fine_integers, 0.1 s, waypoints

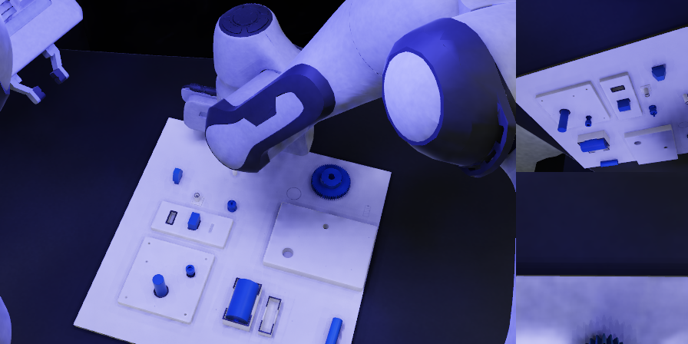R 508 61 34, -1 0 -100, -24 -97 1, 15. L 454 323 241, -40 -59 -71, 83 -56 0, 28. Camera -126 13 958, 54 3 -84, 5 -100 0
50835,6143,3389,31130,-3790,-145,1458,45410,32282,24093,23052,12272,-9584,2805

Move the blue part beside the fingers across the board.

50889,6226,2730,31118,-3808,-82,0,45409,32279,24093,23071,12272,-9554,2981
